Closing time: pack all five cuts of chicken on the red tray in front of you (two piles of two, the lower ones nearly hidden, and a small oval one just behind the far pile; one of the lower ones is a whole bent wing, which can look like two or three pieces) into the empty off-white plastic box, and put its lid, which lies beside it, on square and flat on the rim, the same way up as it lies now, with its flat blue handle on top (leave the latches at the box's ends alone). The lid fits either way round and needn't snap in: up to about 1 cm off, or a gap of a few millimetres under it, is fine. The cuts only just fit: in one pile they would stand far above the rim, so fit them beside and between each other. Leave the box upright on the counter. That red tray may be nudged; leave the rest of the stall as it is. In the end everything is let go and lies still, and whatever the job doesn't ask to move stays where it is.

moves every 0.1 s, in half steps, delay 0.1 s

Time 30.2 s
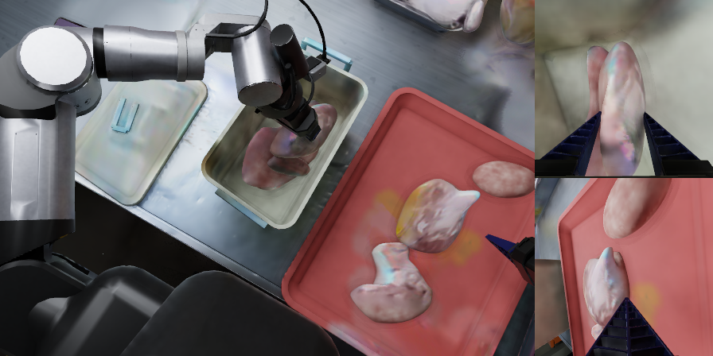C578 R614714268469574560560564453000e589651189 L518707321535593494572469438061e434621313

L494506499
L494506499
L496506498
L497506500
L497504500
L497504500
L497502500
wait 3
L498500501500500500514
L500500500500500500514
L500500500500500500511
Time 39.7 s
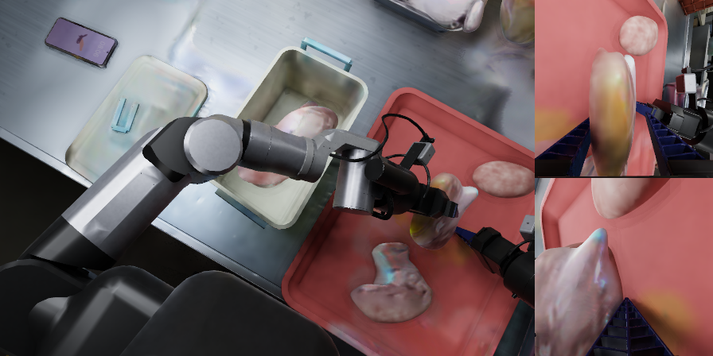C578 R603728273469574560560564452000e585659187 L591712280576565492560426470070e477641291

L512516499500500500481
L508514497498500501460
L500508503498500501460
L498504504500500500460
L498504504500498500460
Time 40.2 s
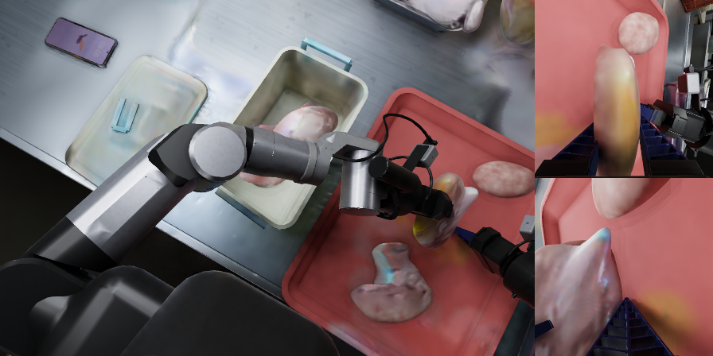C578 R603728273469574560560564452000e585659187 L592713279576565491560426469043e478643290

L498502504500498500460
hold
hold
hold
R507482493 L500486503
R511462485 L501470502
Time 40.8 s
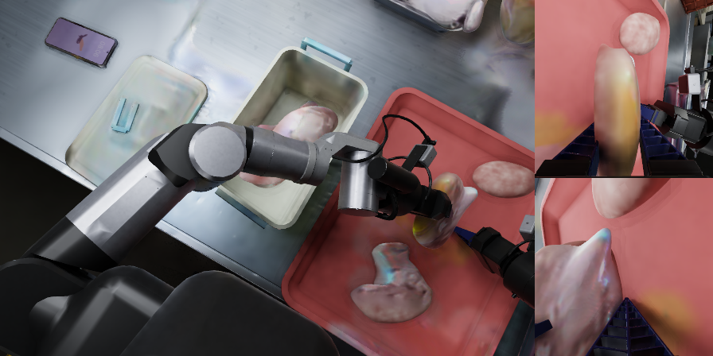C578 R602727273468574560560564452000e586658185 L592713279576565491560426470042e477641291

R518438474 L497448502
R518424467 L488436504
R518434470 L481418508
R514450478 L476406508
R508476487 L482416506
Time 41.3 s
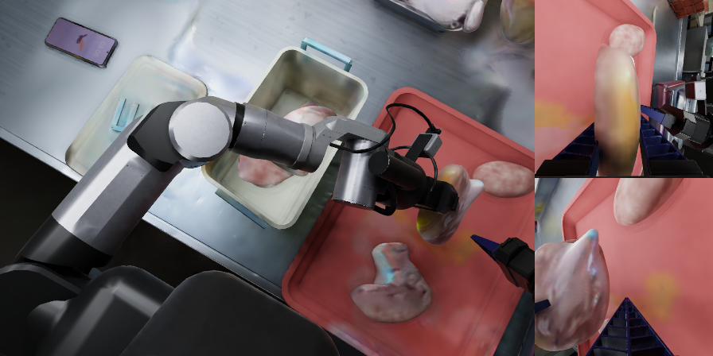C578 R606711266469574560560564452000e588651179 L588696281575565492561426470042e474631296

R504492495 L487434502
L493468500
L500486500
R504498499
R504498499
